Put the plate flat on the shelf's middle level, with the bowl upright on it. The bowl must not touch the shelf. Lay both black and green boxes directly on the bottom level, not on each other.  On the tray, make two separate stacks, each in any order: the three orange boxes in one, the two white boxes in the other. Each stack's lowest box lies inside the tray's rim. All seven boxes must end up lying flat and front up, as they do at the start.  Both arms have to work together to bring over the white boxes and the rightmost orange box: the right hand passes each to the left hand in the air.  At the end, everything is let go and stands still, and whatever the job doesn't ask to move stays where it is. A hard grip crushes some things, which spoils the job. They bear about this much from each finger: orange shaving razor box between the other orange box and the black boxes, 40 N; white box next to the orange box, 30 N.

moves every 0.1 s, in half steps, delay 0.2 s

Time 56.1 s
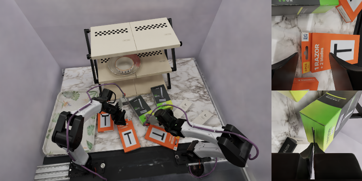C556 R544724360495562578482423561001 L477729346575566495532457416065

R424460622515494525500 L495502504
R425458609516492528499 L495504504
R500500500500500500499 L500500500500500500500
R500500500500500500500
R520498475
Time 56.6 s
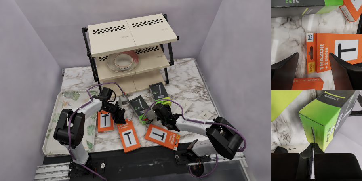C556 R541725370497564577481424562001 L476730348575566494531457415065

R516496484
R509496496
R507498497
R507500497
R510480495502504504500 L495502504
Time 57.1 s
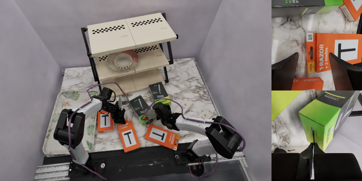C556 R542725369496564577481424562001 L476730348575566494531457415065

R510460492504502509500 L491506506497500498500
R507440500504502516500 L494516499
R502432508505502522500 L498526492
R493448531501502517500 L503536483
R482462552500502516500 L506544475
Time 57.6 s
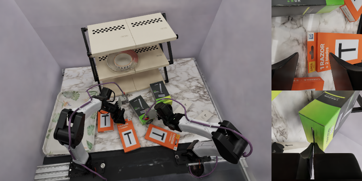C556 R543720368495562578483422560001 L475730349576565494531457415065

R473474568500500512500 L504536481
R469486575499498509500 L505522491
R464490579500494507500 L505512499
R460484586504494509500 L505510496
R456476593507494511500 L505512491
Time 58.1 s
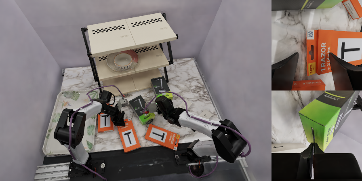C556 R543717375496563578488423562000 L475734347576565495531457415065

R454474596509494512500 L504512489
R454476599509494512500 L503512488496502500488
R458480601507494511500 L501512491496502502488
R458484605507494511500 L498512492496500502477
R457488607507494511500 L499510495496500502485
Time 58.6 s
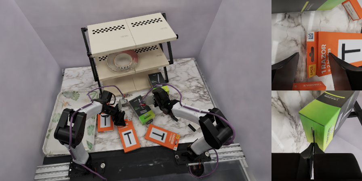C556 R539718388496564577487424563000 L476735347576564495530457415059

R457492610509494512500 L498508496496500502476
R457494610509494512500 L494508499500500504485
R459496611509494512500 L495506497500500504475
R458494612510494511500 L491506495499500506483
R460492605510494511500 L491506495498500508475
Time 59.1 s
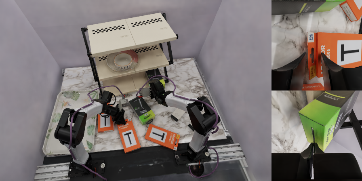C556 R534720403496565576488424564000 L477734346578562494529456415028

R464490598510494511500 L488508500501498510484
R474488571508494510500 L486510503504498512492
R481486547506494509500 L485512502504498512495
R486484531506494509500 L487486494508498514495
R487484525506494509500 L490460489512498514495
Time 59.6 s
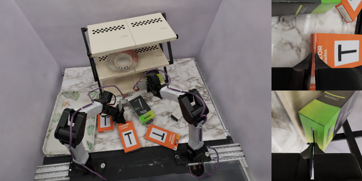C556 R530723417495564577488423563000 L478733345579560492527453416005

R487484525506494509500 L494432480517498518495
R487484525506494509500 L496408472520498514496
R487484525506496509500 L496420476514496511496
R490484520505498508500 L495424469513494513500
R494490513504498505500 L495432466512494514500
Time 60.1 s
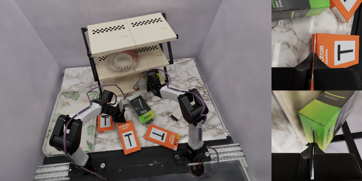C556 R529722418493563577488423562000 L479725343577564496528462412002

R497494505 L498424461515494514500
L502412457520494514498
L502410457521492512498
L504412455520490514498
R501504498 L498434473514490511498
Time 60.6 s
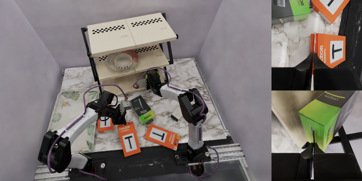C556 R528720421490561578490421560000 L481713336575567500528469409002

R501502498 L498434473516488512498
R501502498 L499432471517488510498
L504420463522488511498
L504426474522490506498
L501426475522488506498
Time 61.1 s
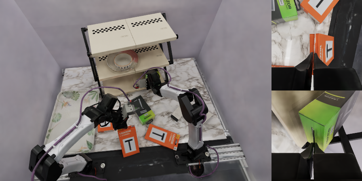C556 R528720421490561578490421560000 L484701324570571505528478407002

L500432477522486506498
L503430472521486508498
L504430474521488503498
L498432487521484501498
L496444495520482502498
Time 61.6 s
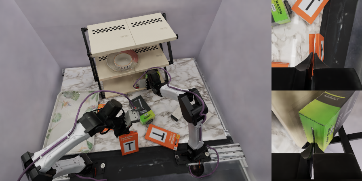C556 R528720421490561578490421560000 L487692314568573508526486404002

L496450500518484501498
L497450501517486499498
L496452507515486498498
L495454509516486496498
L497452510516488496498
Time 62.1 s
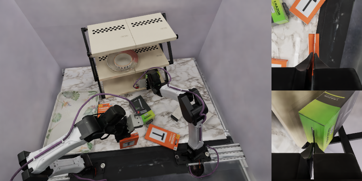C556 R528720421490561578490421560000 L489687309565575513528492404002

L498454508518490494498
L498452508518490494498
L497456512516490493498
L495458516514490492498
L495462520514490492498
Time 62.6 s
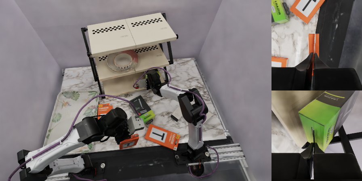C556 R528720421490561578490421560000 L489685306564576515529494404002

L495464520514490492498
L498462520514490492498
L498462520514490492498
L497466517512492491498
L498478511509494494498
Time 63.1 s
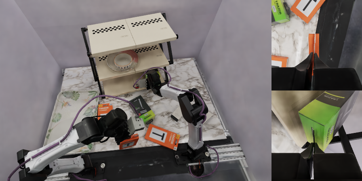C556 R528720421490561578490421560000 L489684306563576516530495405002

L499490506
L504498505
L505502503
L506502501
L506502501
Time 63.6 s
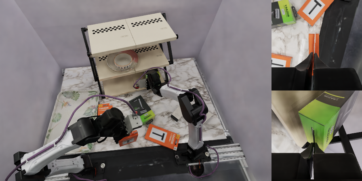C556 R528721421491562578490421561000 L488679308565572523534499406002

L506502501
L506502501
L506502501
L504500500
hold
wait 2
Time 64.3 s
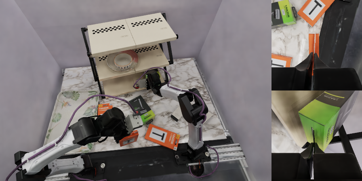C556 R528721421491562578490421561000 L489680309565572523534499406002

hold
R496514502 L486496508498488499498
R490528505499498502500 L474492517499476497498
R489536507 L458486526499460495498
R488536509 L443480533500448493498
R490526508 L432478539500440493498
R493530503 L425484539499438495498
R496526500 L425490539498436496498
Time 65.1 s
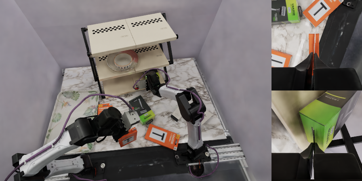C556 R527725422491562578489421561001 L486677311564570532547497412002

R496522495 L422492540497436498498
R498520492 L421490541497434498498
R498520492495498501500 L420488543498434496498
R498520492495498501500 L420486547499434495498
R498520492495498501500 L420486547499434495498
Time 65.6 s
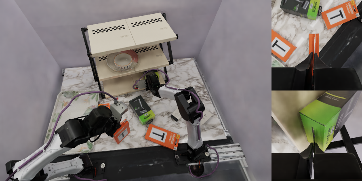C556 R527726423491560579490420559001 L477674318554567550571494430002

R498518492495498501514 L418486551499434495498
R498518492495498501514 L420486552499436495498
R499516490495498501524 L421490557498436496498
R502516489493498500513 L422494560497438498498
R501514491494500499509 L424498564497438498498
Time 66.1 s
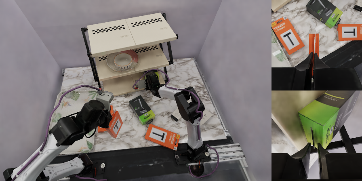C556 R526726423490560580490420559014 L465670329534565568593488465002

R501508494 L424500564495438497498
R507494476 L425498567498440496498
R510482460 L426494572498440496498
R515466441 L427494575498440496498
R517442433 L430492577500440496498
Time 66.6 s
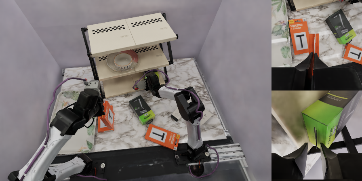C556 R527727422490561579490421560025 L453669342510566575599484500002

R511444443 L446494554502454497498
R510434445 L445496549502456497498
R512430444 L443492552502456497498
R516440442 L444490550502458497498
R523444451498504508500 L435500554501456498498
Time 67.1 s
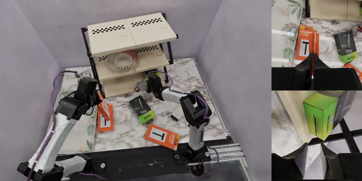C556 R529721414489561579491421560025 L444669355491567574594481528002

R527456463498510520500 L430510551500454500498
R530474469497510521500 L430508546500458500498
R529488480496512526506 L423510550503456499498
R530494490496512530506 L420514547503458499498
R527496498498514534505 L413516551503456499498
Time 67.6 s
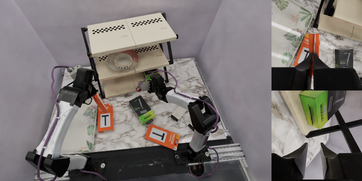C556 R531713408486559579498420560026 L435670366476568569584479550002

R524492503502512536500 L408520552503458499498
R519484504505512538500 L409524550503460499498
R516480508507512539500 L409528546503462499498
R510474506506508532500 L429518532502472501498
R509472508508508533500 L431516533503472502498
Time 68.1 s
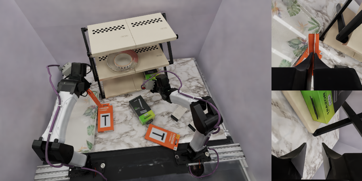C556 R536717408484560579517423562031 L420675376463570561570477568002

R510474506507508535500 L425516534503472502498
R515478507506510536500 L415522540503468502498
R513476506507510530500 L426520530502472501498
R515476507507510535505 L427530521501472503498
R514478508508512540505 L426536514501474503498
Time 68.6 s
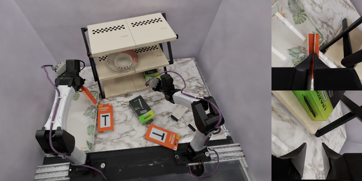C556 R539718410479556580534427559031 L408681384456571555558475578002

R515478507508510537500 L434530509502476504498
R519476511507514542500 L439540489501480503498
R518476513509514547500 L452552467498486503498
R521480515510516553500 L454550437496492502498
R526484515508518556500 L447526417501494503498
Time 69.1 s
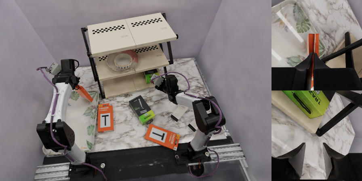C556 R542719411476551582550434556035 L399685388451570552549472583002

R513482513507512542500 L455510424
R507484511507510539500 L455514424499498502498
R505492510505508538500 L463518426502502501498
R509502508503508537500 L462524419
R520508510501510538500 L457532409501502498498
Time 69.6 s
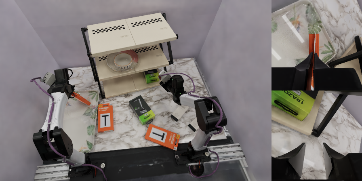C556 R547717414473540587573450546035 L391692378449569551544471585002

R517508510502512539500 L458536414501504498498
R515504509502510539500 L463538422504506498498
R514504511502510539500 L468544425504508498498
R516502512502510539500 L470550430505508499498
R516502512503510537500 L474552435504508500498
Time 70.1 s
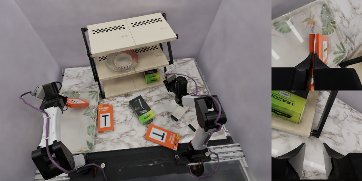C556 R551719416472534590586466539035 L382698362449569551541467585002

R515504509502512539500 L477562442504508500498
R516504508502512539500 L478566447507510500498
R516502508502510539500 L480566453507508500498
R513510517504510533500 L484574460507508500498
R509516524504508528500 L490574470509510501498
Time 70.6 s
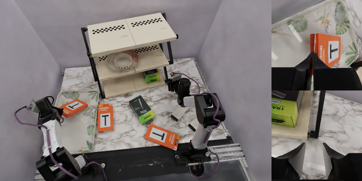C556 R555721418473527592594486531035 L376709350451569554540463584002

R503522525503506523500 L492570479511510502498
R499518529504504516500 L495564485509508501498
R498504534507502511500 L499554495508508502498
R495492539510500506500 L501550498506506501498
R496486537510500503500 L502548497504506500498
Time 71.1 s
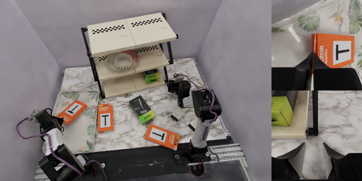C556 R556729420474526593596500527035 L373722344453567557540459582002

R498484531509500501500 L501538494
R498482522509500501500 L502534492
R499482518507500500500 L503530490
R498482515507500500500 L504534489
R501482514 L507536485
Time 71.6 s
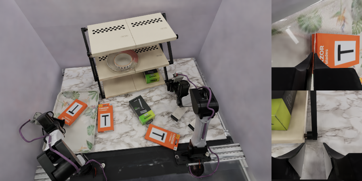C556 R556730423474524594597501526035 L373728345453565560541456580002

R501484514 L505538484
R501484514 L508536484498502496498
R500486512 L507530485
R500490507 L508524484
R501496503 L509520485
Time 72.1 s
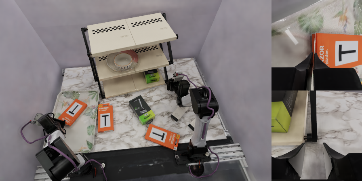C556 R555729424474522594597501526035 L372731346453564561542455579002

L509520485
L509520485
L509520485
L507514488
L505512491
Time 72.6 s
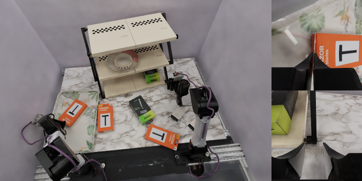C556 R555728425474521594597501526035 L373732345453564561541455579002

L507510492
L507510492
L507510492
L507510492
L507510492
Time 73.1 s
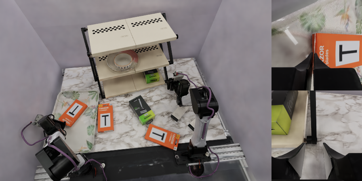C556 R555728425474521594597501526035 L373732345454564562542455578002

L507510492
L506510494
L506510494
L506510494
L506508494
L506508494
L506508494
L506508494
L506508494
L506508494
R496502514508500502500 L506506494497500498516
R492504528516500505500 L506504494497500498516
R490506540522498506500 L504502498498500499515
R489504542523500509500 L497492505
R489494542519500507500 L491482506504500505500
R487482541516500508500 L490474505506500506500
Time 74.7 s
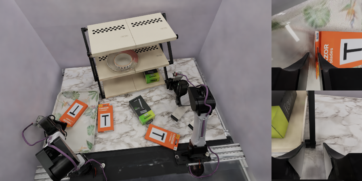C556 R555731429474517595597500526035 L374735343455567559541457580017

R484478537513500506500 L487444499506500506500
R483486532509498505500 L481416496506500506500
R483498520 L475404499508500507500
R480508521 L478384517512512514508
R479510523 L487372534517526518508
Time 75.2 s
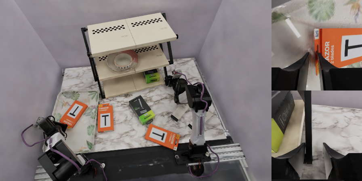C556 R554729437474507596597499526035 L376733338458572555538459583018

R481508519 L504392544518540520518
R486512508495500504500 L512412549522550522513
R488516497491500504500 L520434552522556522522
R490520494491500504500 L526444553523562523514
R490518494491500504486 L526442558525564524520
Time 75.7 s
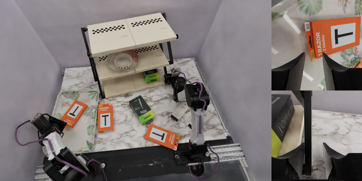C556 R553728441474504596596499526035 L381724338468573560550459576039

R489516496492500502486 L528442561527566525512
R491514495493500503467 L530444562527566525517
R502512497495502501477 L532446564527566525510
R505508499497502501486 L530448562526566523513
R510508499498504499489 L527446563528566524508
